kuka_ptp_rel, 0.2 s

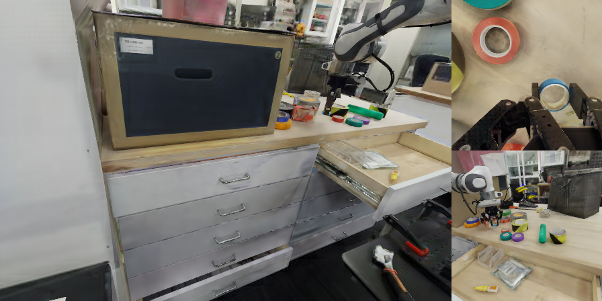R joints -21 37 11 -91 -10 127 -42, 682 -146 48, 0 -1 -100, -56 83 -1, 34. Camera 33 705 311, 78 -42 -47, -43 -90 10

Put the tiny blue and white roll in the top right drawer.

PTP_REL {A1 0.00, A2 0.04, A3 0.04, A4 0.13, A5 -0.03, A6 -0.07, A7 0.03}
GRIP(0.4)
